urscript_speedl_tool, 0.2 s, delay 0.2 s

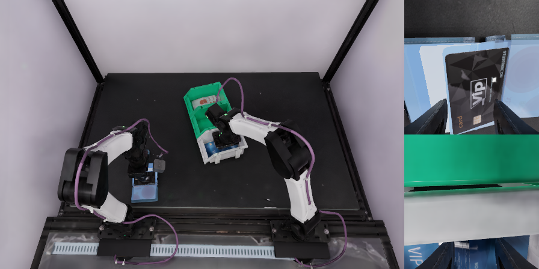R 78 936 514, 2 98 20, 96 -7 25, 33. L -254 932 378, 1 99 -14, 5 -14 -99, 38. Camera 970, -2 86 51, 100 2 0

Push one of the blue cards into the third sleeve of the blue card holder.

speedl(in_tool([-0.001, -0.001, 0.002, 0.00, 0.00, 0.00]), a=5) # right
rq_move(180) # right
speedl(in_tool([-0.003, 0.000, -0.003, 0.00, 0.00, 0.00]), a=5) # left
rq_move(158) # left
